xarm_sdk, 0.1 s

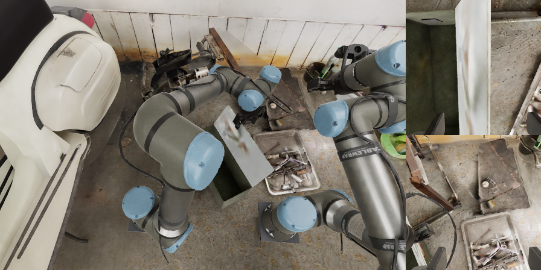R 379 -342 620, 49 1 -87, -1 -100 -2, 88. L 401 -122 331, -9 14 -99, 49 -85 -16, 88. Camera -161 48 1202, 49 2 -87, 7 -100 1
right.set_servo_cartesian([379.4, -342.1, 620.2, -178.9, -29.2, -1.3])
right.set_gripper_position(850)
left.set_servo_cartesian([401.3, -121.7, 330.8, -170.5, 0.4, 30.2])
left.set_gripper_position(850)

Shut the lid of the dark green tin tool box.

right.set_servo_cartesian([376.8, -347.5, 608.7, -178.4, -28.6, -1.0])
left.set_servo_cartesian([399.9, -120.3, 327.2, -170.7, 0.0, 30.2])
left.set_gripper_position(761)
